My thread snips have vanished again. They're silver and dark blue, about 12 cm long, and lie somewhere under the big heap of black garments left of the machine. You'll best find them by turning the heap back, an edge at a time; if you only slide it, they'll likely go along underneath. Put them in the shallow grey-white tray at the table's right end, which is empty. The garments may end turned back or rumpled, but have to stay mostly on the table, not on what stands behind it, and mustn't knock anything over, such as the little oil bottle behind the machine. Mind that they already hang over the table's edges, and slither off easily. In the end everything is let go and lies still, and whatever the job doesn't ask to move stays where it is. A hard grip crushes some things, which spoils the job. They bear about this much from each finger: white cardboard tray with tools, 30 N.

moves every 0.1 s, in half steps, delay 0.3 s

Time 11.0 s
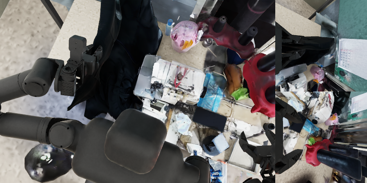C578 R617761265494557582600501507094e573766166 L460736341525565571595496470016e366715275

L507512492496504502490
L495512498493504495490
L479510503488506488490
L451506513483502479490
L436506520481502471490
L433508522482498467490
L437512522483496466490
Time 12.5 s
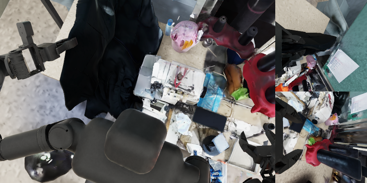C578 R617761265494557582600501507094e573766166 L435737350560554558577441475020e364726247

L466534512486494471490
L475530508489496477490
L487524502490498485490
L495520498492500488490
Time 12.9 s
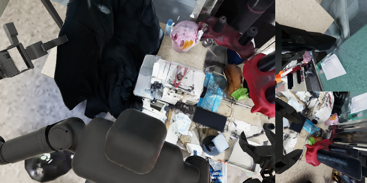C578 R617761265494557582600501507094e573766166 L425741354569543558561423485021e365730243

L506514495495502494490
L512510492496504497490
L514508493497506499490
L514508493497506499490
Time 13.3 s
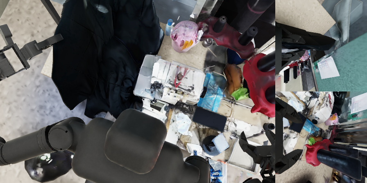C578 R617761265494557582600501507094e573766166 L420744356570539560554416490022e366731243

L516508492
L518506491497506499490
L518506491497506499490
L518506491497506499490
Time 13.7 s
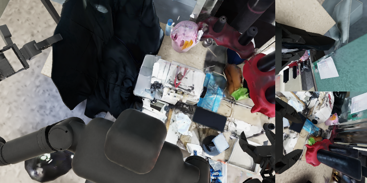C578 R617761265494557582600501507094e573766166 L419745356570538560554416491022e366731243

L505506496501504502490
L491506500504504505490
L470506508508502507490
L456502515511502508490
L452494519512500505480
L451486526512496503482
